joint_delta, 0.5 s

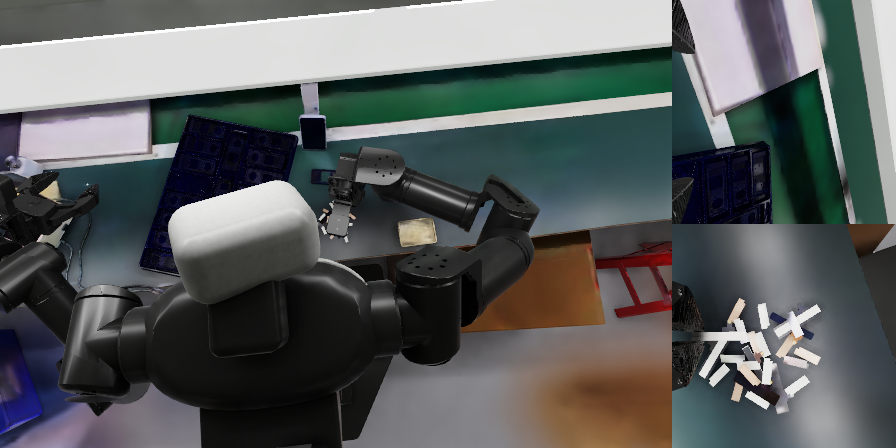R joints -35 -48 68 -110 46 -14 80, 303 -157 39, 0 0 -100, 31 95 0, 6. L joints 13 16 44 -131 -18 55 -80, 376 446 249, 74 -31 -60, -38 -92 1, 92. Camera 15 -100 1197, 20 -2 -98, -11 -99 0

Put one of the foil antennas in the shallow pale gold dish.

R517452488431489519513497
